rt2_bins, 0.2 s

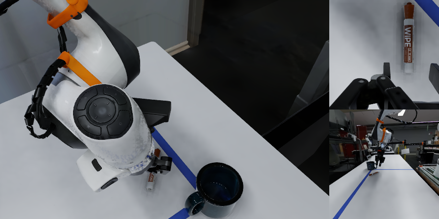R 505 -196 93, 22 22 -95, 73 -69 1, 52. Camera 367 -493 674, 36 54 -76, 83 -56 0

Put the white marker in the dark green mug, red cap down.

0 128 128 128 128 128 127 102
